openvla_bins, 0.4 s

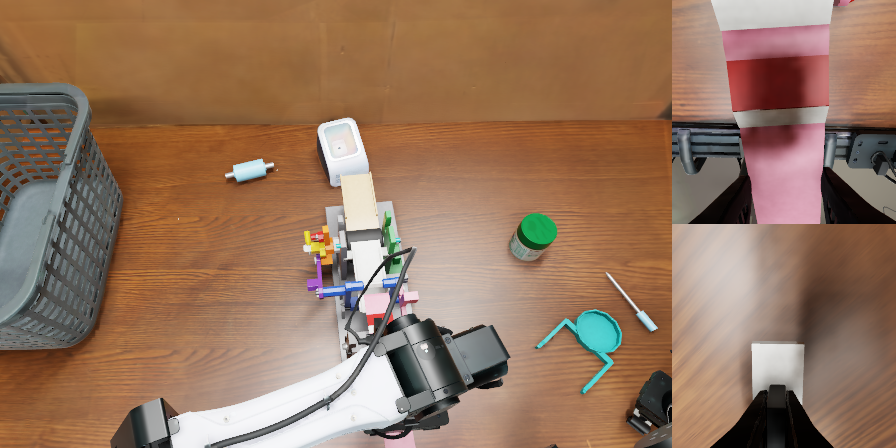R 525 316 780, 7 44 89, 72 60 -35, 10. L 81 255 633, 1 52 85, 100 -9 4, 39. Camera 866, -1 -48 -88

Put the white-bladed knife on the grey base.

129 127 125 128 128 128 11 128 128 128 128 128 128 0
